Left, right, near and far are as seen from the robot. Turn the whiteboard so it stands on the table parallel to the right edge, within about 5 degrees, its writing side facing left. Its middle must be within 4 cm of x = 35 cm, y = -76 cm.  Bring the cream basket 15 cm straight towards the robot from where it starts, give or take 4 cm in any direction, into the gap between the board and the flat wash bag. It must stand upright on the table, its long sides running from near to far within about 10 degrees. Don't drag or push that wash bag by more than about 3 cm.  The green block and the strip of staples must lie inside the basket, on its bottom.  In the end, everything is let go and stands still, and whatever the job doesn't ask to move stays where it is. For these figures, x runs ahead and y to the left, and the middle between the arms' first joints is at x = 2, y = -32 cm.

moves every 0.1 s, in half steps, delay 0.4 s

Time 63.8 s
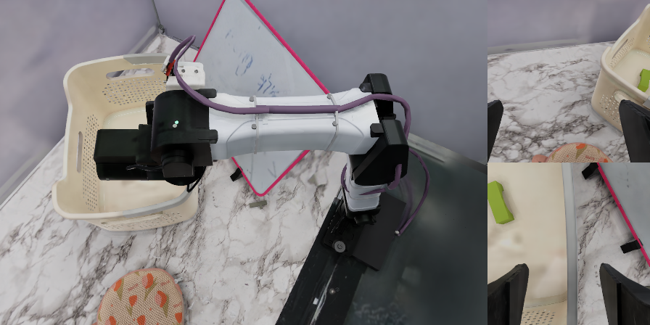C566 R475633317486566574599509510058 L437597228431507572571487570092

R498504499
R498504499
R498504499
R498504499
R498504499
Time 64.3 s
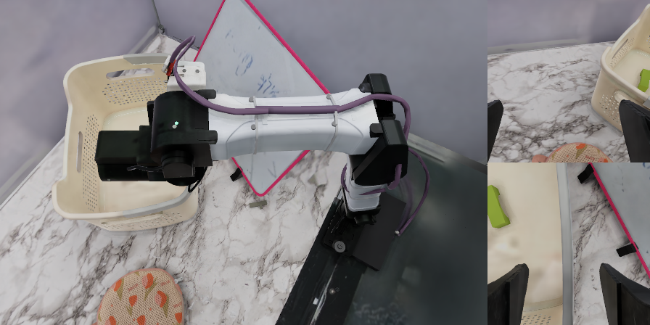C566 R476634318488565575599508510058 L437597228431507572571487570092

R498504499
R498504499
R498504499
R498504499
R498504499
R498504499
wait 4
R498530504500500500492
R498552508500500500492
R497564512501500503494
R487546509499500511494
R481526511499500515494
R481510513499500517500
R486502511499500515500
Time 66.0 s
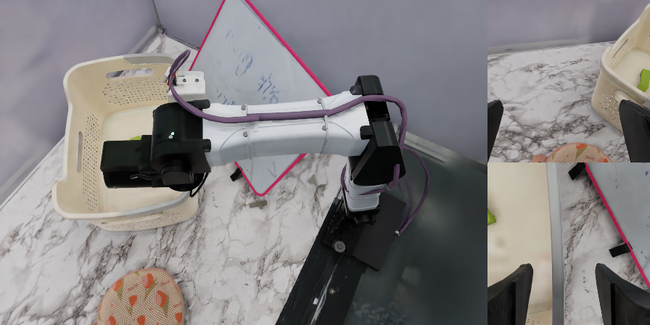C566 R478643318492566575600501510051 L437597228431507572571487570092

R489492508499498515500
R490486506498498513500
R492480507498498513460
R493476506499500511460
R495476506499500511468
